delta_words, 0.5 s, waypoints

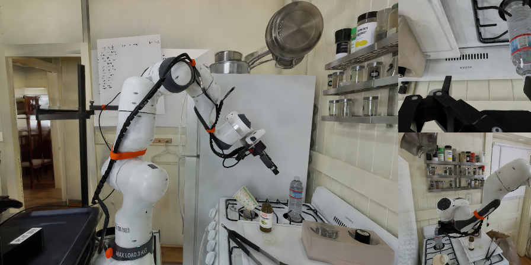R 369 262 884, 64 73 -25, 31 6 95, 87. Camera 522, 0 10 99, 100 -3 0

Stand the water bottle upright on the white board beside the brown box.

R right 103 down 1 away 65 tipaway 6 ccw 12 tipleft 15
